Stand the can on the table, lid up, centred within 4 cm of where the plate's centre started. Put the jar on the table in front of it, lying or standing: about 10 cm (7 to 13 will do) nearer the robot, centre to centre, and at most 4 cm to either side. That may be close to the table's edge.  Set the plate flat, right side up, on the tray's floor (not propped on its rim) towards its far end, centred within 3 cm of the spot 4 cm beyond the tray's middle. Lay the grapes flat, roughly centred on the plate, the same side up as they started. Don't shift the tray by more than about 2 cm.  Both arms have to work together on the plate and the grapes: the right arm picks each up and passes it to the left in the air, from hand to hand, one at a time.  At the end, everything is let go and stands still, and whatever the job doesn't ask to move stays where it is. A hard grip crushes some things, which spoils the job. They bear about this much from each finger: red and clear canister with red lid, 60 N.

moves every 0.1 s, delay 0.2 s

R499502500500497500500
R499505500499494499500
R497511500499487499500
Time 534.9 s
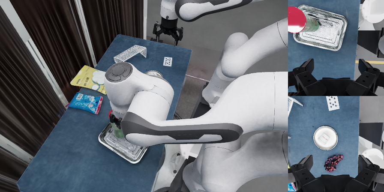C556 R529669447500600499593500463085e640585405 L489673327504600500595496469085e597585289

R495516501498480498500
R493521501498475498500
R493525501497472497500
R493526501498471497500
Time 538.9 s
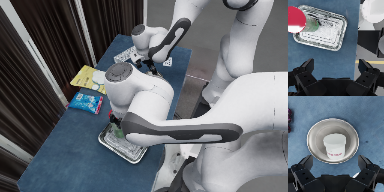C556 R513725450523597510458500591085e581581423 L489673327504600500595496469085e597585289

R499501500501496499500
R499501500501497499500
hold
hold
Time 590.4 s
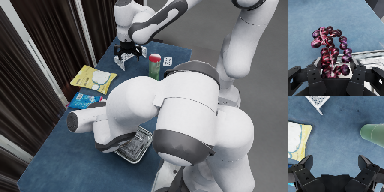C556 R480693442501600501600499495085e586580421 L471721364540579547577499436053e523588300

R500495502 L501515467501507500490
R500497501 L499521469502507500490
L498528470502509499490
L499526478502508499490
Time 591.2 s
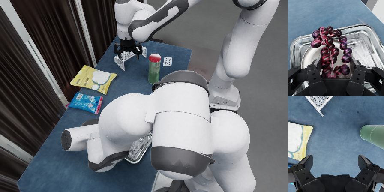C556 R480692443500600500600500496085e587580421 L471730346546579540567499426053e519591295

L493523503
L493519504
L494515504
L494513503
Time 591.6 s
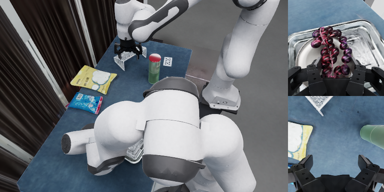C556 R480692442500600500600500496085e587580421 L471734345547578540566498425053e515594293

L494512503501501502515
L494511503501501502515
L496510503501501501515
L497508502501500500510
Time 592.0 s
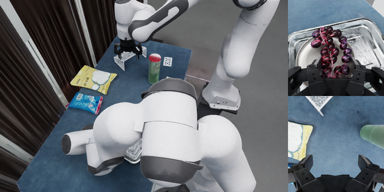C556 R480692442500600500600500496085e587580421 L471735346547579540566499425058e514595293

L498505501
L499502500
hold
L500498499
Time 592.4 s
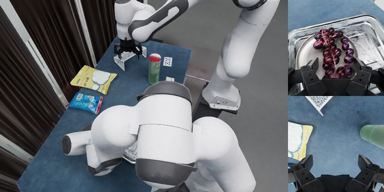C556 R480692442500600500600500496085e587580421 L470737346547578541566500425068e512596292

L500498499
L501498499
L501498499
L501498499
L500493498
L499489497
L496476495
L494465492
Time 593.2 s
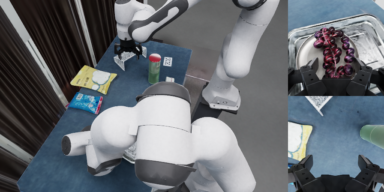C556 R480692442501600500600499496085e586580421 L469737346547578541566500425068e512596292

L494453491
L495449491
L497451493
L501462497
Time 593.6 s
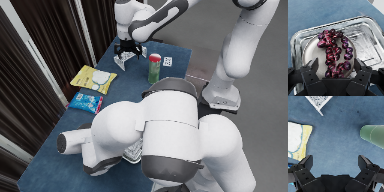C556 R480692442501600500600499496085e586580421 L466729344546579540565501424068e516593294

L503468500501498498500
L505473502501498497500
L505475503502497497500
L504476503502497497500
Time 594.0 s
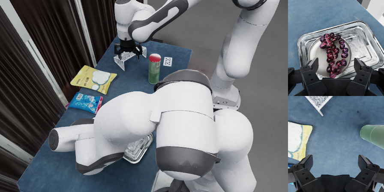C556 R480692442501600500600499496085e586580421 L465720342545581538563501423068e522589295

L504478503502497497500
L504480503502497497500
L504481504502497497500
L504483504502497496500
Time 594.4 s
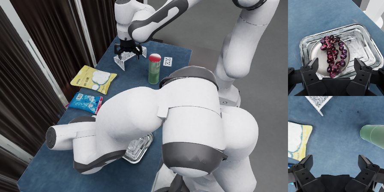C556 R480692442501600500600499496085e586580421 L464716341545581538563501423068e525587296

L504484504502497496500
L504484504502497496500
L504486504502496497500
L505488505502496497500
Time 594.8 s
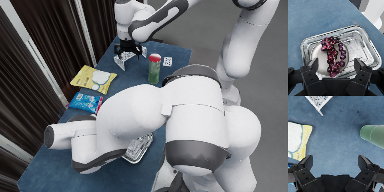C556 R480692442501600500600499496085e586580421 L464713341546580538563500422068e526586296

L505490505502496497500
L506491505502497497500
L506491505502497496500
L505493503501497497500
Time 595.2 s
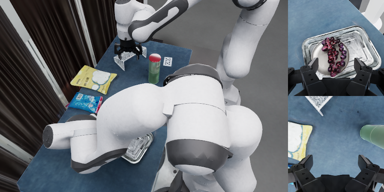C556 R480692442501600500600499496085e586580421 L464712341546580539564501423068e527586296

L503495502
L502498501
hold
hold
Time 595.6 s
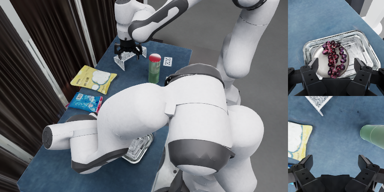C556 R480692442501600500600499496085e586580421 L465710342547579541566500425068e527586296

hold
hold
hold
hold
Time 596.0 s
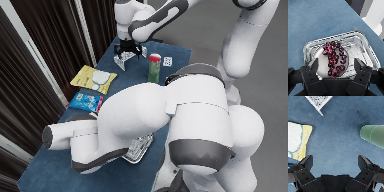C556 R480692442501600500600499496085e586580421 L465710342547578541566500425068e528586296

hold
hold
hold
hold
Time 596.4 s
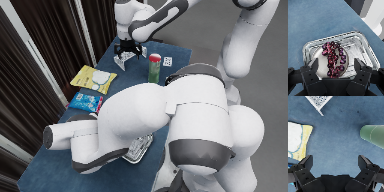C556 R480692442500600500600500496085e586580421 L466710342547578541566500425068e528586296

hold
hold
hold
hold
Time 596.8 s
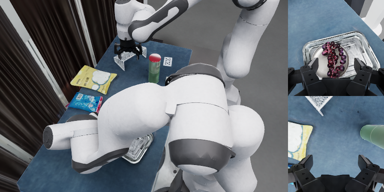C556 R480692442500600500600500496085e586580421 L466710342547578541566500425068e528586296

hold
hold
hold
hold
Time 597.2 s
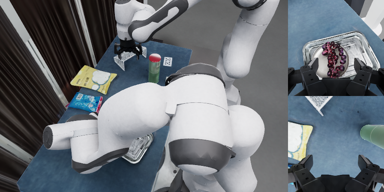C556 R480692442500600500600500496085e586580421 L465710342547578541566500425068e528586296

done
